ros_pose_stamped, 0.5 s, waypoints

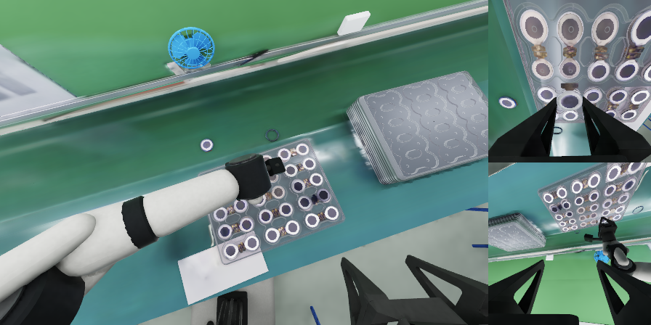R 277 -243 321, 56 3 -83, -3 100 2, 90. L 429 -55 55, -1 0 -100, -94 -33 0, 41. Camera 348 -59 589, 26 0 -97, 0 -100 0
right_pose: {position: {x: 0.2767, y: -0.2425, z: 0.3214}, orientation: {x: -0.013, y: 0.956, z: 0.014, w: 0.293}}
right_gripper: {position: 0.0895}
left_pose: {position: {x: 0.4287, y: -0.0551, z: 0.0554}, orientation: {x: 0.817, y: -0.577, z: -0.002, w: 0.001}}
left_gripper: {position: 0.0414}

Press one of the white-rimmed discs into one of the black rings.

left_pose: {position: {x: 0.4102, y: 0.1368, z: 0.0542}, orientation: {x: 0.819, y: -0.574, z: -0.003, w: -0.004}}
left_gripper: {position: 0.0347}
